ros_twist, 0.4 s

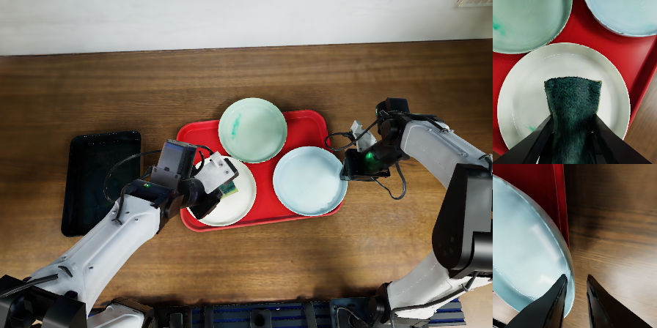R 316 -233 40, -1 29 -96, 3 -96 -29, 20. L 281 90 81, 28 -43 -86, -82 -57 2, 33. Camera 66 24 790, 36 -1 -93, -4 -100 -1

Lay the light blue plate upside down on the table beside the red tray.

right_twist: {linear: {x: 0.000, y: -0.001, z: 0.000}, angular: {x: 0.00, y: 0.00, z: 0.00}}
right_gripper: {position: 0.017}
left_twist: {linear: {x: 0.000, y: 0.000, z: 0.000}, angular: {x: 0.00, y: 0.00, z: 0.00}}
left_gripper: {position: 0.022}
